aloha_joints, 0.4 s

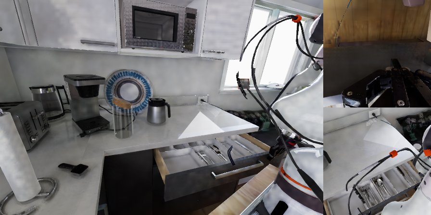R joints -83 24 14 -145 32 157 -92, 178 -358 -70, 22 23 -95, 14 95 26, 0. Camera -39 530 437, 82 -48 -32, -49 -87 4
[-1.447, 0.425, 0.249, -2.525, 0.562, 2.747, -1.597, 0.00]

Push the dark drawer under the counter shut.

[-1.492, 0.514, 0.378, -2.426, 0.663, 2.780, -1.640, 0.00]
